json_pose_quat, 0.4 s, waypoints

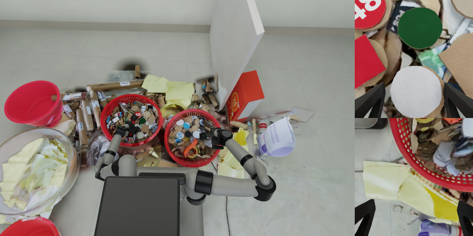R 295 -303 408, 1 0 -100, 100 1 1, 89. L 510 262 172, 48 -32 -82, -55 -84 1, 61. Camera -131 -49 1504, 48 -1 -88, 0 -100 2
{"right": {"position": [0.295, -0.303, 0.408], "rotation": [0.002, 0.705, 0.709, 0.004], "gripper": 0.089}, "left": {"position": [0.510, 0.262, 0.172], "rotation": [0.089, 0.914, -0.272, 0.289], "gripper": 0.061}}

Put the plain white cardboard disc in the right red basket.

{"right": {"position": [0.295, -0.304, 0.408]}, "left": {"gripper": 0.039}}
